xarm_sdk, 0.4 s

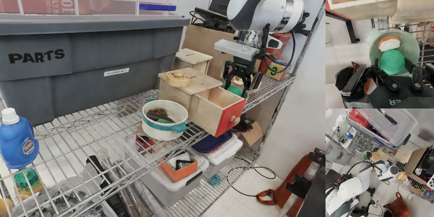R 660 -266 48, -3 3 -100, 100 -8 -3, 70. Camera 357 382 353, 61 -60 -51, -65 -75 10
arm.set_servo_cartesian([660.5, -266.4, 48.1, -178.3, -1.7, 85.2])
arm.set_gripper_position(674)

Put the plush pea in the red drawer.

arm.set_servo_cartesian([667.6, -266.6, 31.3, -179.7, -2.3, 84.8])
